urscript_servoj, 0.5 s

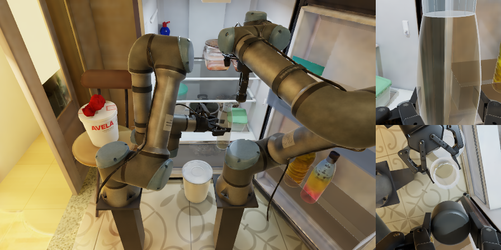R joints -70 -54 -118 -99 92 -58, 264 -270 412, -2 2 -100, 97 -23 -3, 46. L joints -108 -129 -148 73 36 20, 272 -228 241, 25 -93 -25, -97 -26 0, 64. Camera -567 -10 878, 80 -3 -60, -3 -100 2
servoj([-1.2283, -0.9455, -2.0564, -1.7263, 1.6028, -1.0149]) # right
rq_move(121) # right
servoj([-1.8917, -2.2597, -2.5839, 1.2671, 0.6287, 0.3442]) # left
rq_move(70) # left

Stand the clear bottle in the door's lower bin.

servoj([-1.1393, -0.9304, -2.0845, -1.7007, 1.5895, -0.9247]) # right
rq_move(239) # right
rq_move(185) # left
